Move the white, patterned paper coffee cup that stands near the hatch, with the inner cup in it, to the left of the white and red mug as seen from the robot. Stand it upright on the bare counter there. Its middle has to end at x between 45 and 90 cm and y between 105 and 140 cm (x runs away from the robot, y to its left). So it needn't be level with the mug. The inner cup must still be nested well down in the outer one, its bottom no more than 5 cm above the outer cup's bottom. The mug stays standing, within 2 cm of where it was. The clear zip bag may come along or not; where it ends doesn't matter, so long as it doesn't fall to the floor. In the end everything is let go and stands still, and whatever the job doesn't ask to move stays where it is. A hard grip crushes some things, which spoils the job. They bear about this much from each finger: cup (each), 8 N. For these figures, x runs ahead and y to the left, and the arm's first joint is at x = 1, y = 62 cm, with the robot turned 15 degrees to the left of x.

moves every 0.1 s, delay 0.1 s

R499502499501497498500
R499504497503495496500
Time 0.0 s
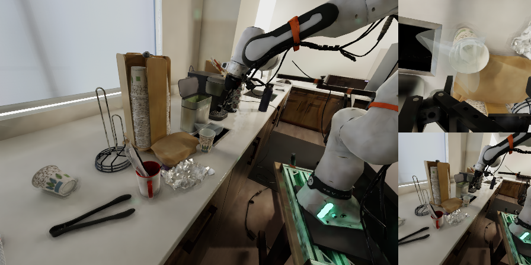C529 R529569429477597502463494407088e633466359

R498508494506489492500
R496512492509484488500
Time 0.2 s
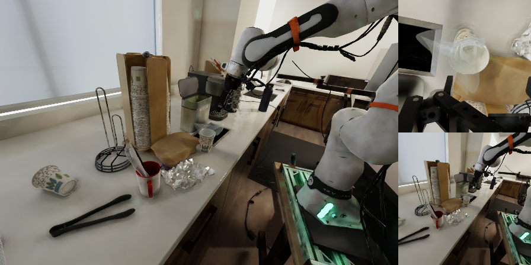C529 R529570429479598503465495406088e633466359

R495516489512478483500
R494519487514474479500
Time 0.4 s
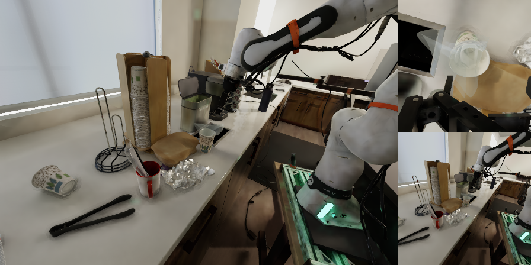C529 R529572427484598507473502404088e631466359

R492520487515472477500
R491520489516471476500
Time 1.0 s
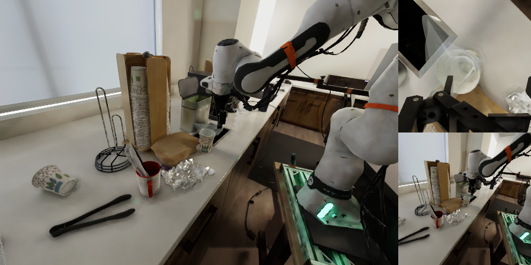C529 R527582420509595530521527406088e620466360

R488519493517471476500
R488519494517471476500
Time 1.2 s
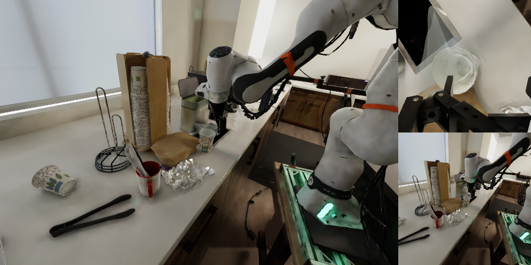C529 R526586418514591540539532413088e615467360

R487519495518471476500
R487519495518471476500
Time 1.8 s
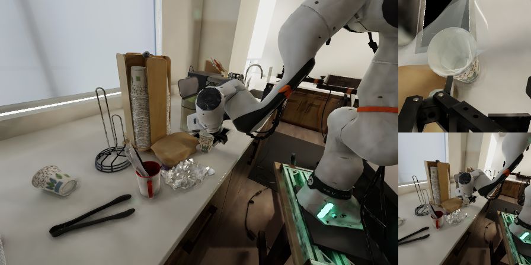C529 R523597413517570570582529451088e600470359

R487522503517471476500
R488522505517472477500
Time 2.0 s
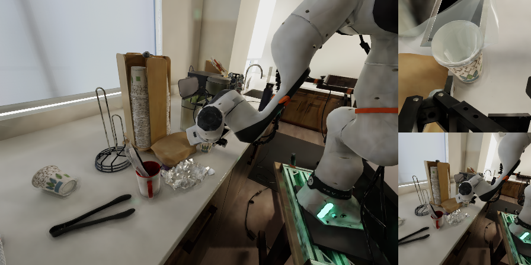C529 R521601413514561578592522467088e594473359

R491519507515475480500
R493515508514479482500
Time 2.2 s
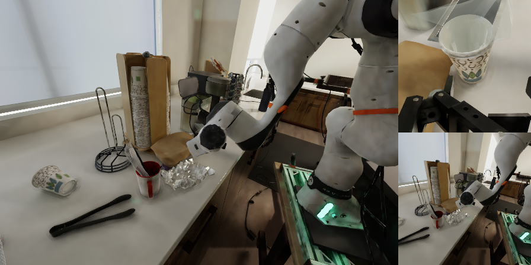C529 R520605413508553584597514482088e589475359

R495509507511484487500
R496503506508488491500
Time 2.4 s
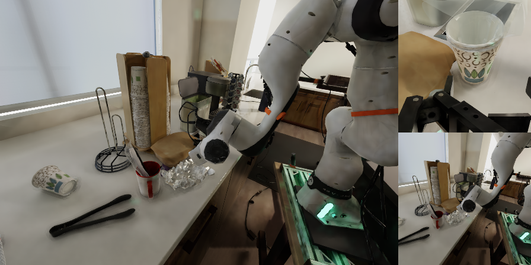C529 R519607414504549587599508491088e586477359

R497498505506493494500
R498494504504496497500
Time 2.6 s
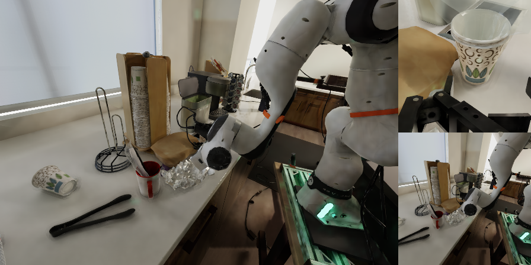C529 R519610414501545589600502498088e583479359

R498493503503498498500
R498493502503498499500
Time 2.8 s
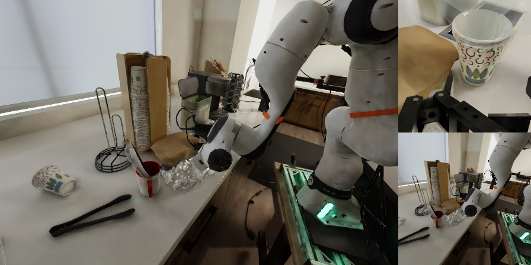C529 R519610415500544590600501500088e583479359

R498493502503499499500
R498493502503499500500
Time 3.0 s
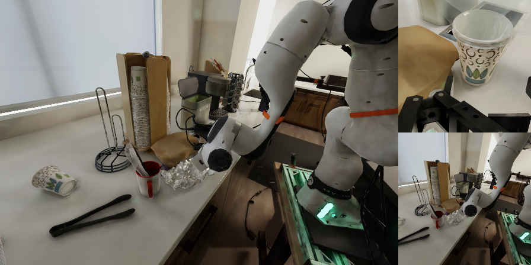C529 R519610415500544590600500500088e582479359

R498495502
R499496501
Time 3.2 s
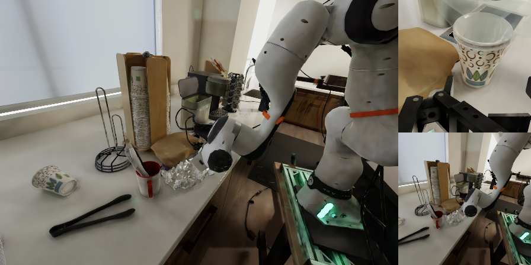C529 R519609415500543590600500501088e582479358

R499497501
hold
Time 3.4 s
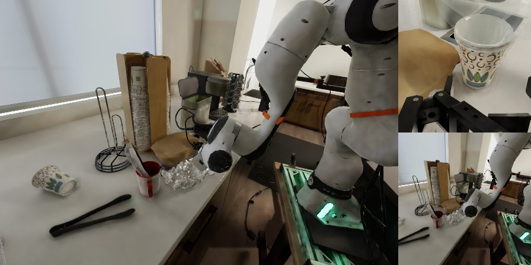C529 R518609415499542591600500501088e582479358

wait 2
R499503507
R498507514
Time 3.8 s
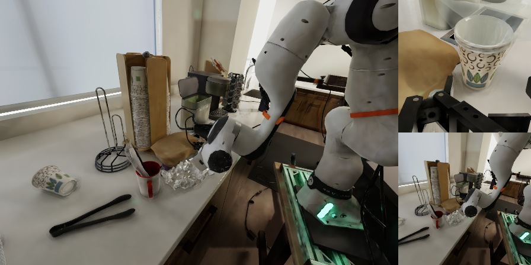C529 R518608415499542591600500501088e582479358

R498515524
R498524531
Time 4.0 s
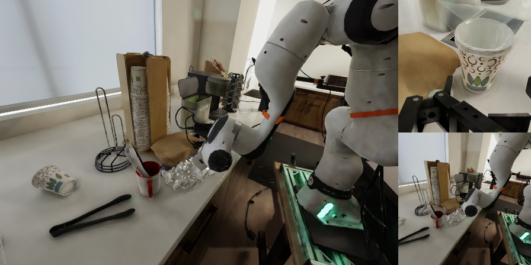C529 R518608417499540591600500501088e582479359

R498530534
R498533535497501501500
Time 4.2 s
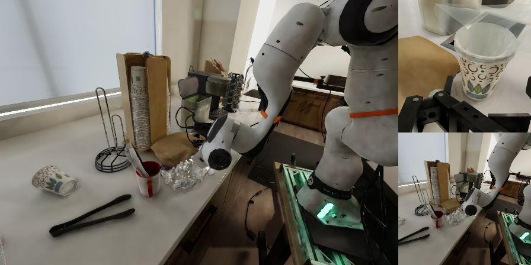C529 R518609422499539592600499502088e581480360

R497530532497501501500
R496526529497501501500
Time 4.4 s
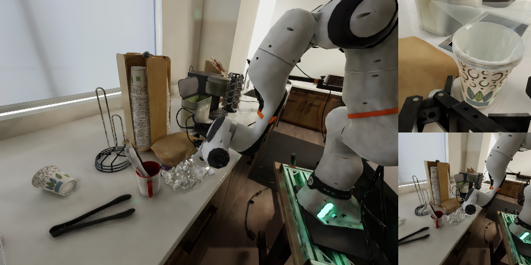C529 R519612427499539592600499502088e579482362

R496522525497501502500
R497519522497501502500
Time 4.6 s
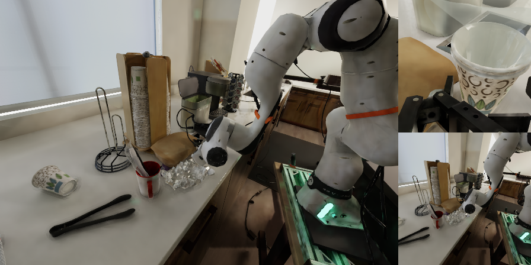C529 R519614432499539592600498502088e577484363

R499517519497501502500
R501515518496501502500
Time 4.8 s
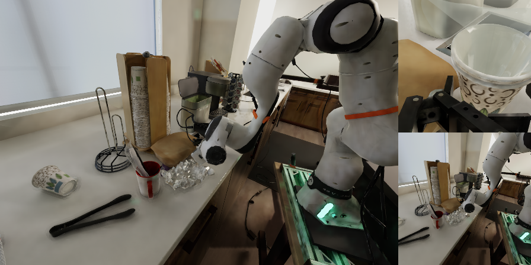C529 R518615435499539592600498502088e576484365

R501514512496501502500
R500513507496501502500
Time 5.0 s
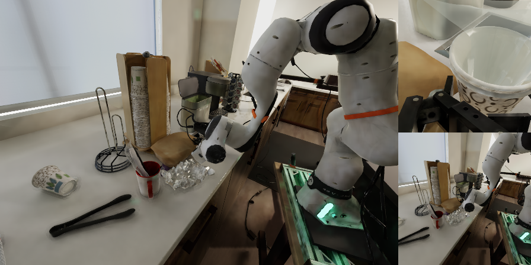C529 R518615437499539592600498502088e576485365

R499512502497501502500
R498512500497501502500
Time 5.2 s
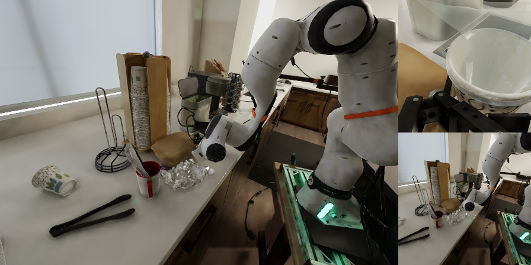C529 R519616439499540592600498502088e576485366

R498512500497501502500
R498512500497501502500
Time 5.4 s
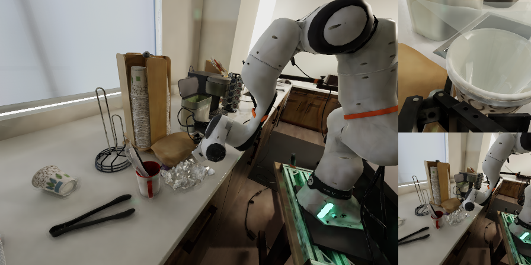C529 R519616439499540592600498502088e576485366

R499511501498501502500
R500508501
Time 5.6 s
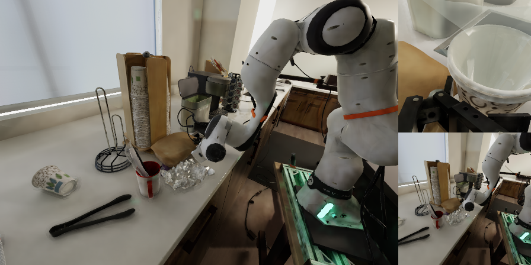C529 R519617439499541591600499501088e575485366

R500505500
hold
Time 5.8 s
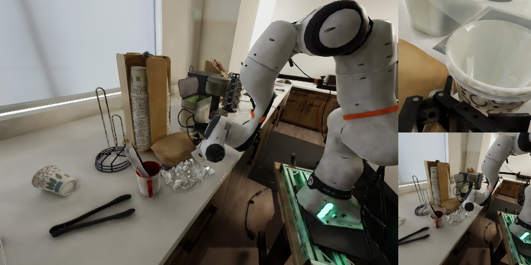C529 R519618439499541591600500501088e575486367

hold
R499498499
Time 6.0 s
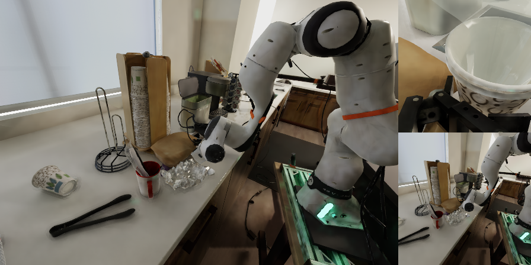C529 R519619439500542591600500501088e574487367

R500498500
R501498500
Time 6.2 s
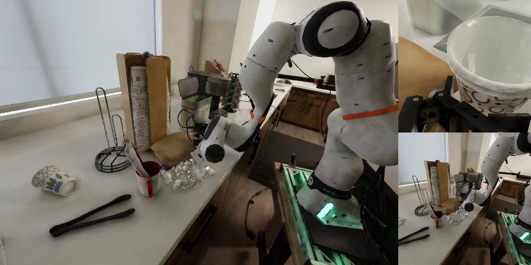C529 R518619439499542591600500501088e574487367

R501498500
R501498500
R501498500
R501498500
R501498500
R501497500500500500494
R501497500500500500494
